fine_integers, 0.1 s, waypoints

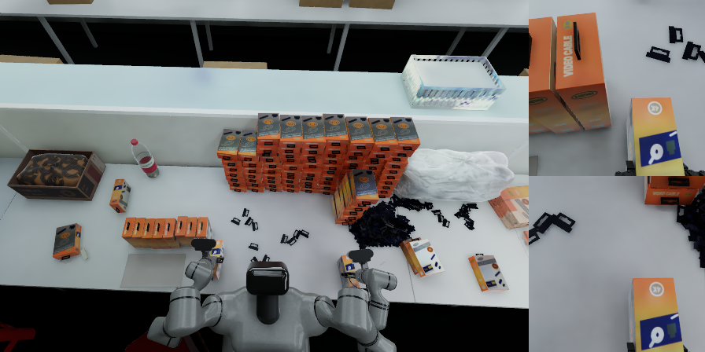R 202 -377 102, 29 5 -95, 8 -100 -3, 46. L 273 241 101, 42 -1 -91, -10 -99 -4, 46. Camera -109 14 1395, 54 0 -84, 0 -100 0
20182,-37671,10163,-30670,-1158,-4634,4606,27346,24113,10078,-30489,1684,-6708,4630

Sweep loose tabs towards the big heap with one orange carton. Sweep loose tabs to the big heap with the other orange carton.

22642,-34624,10854,-30753,-1805,-5056,2966,30131,20439,10969,-30211,2631,-6982,2996
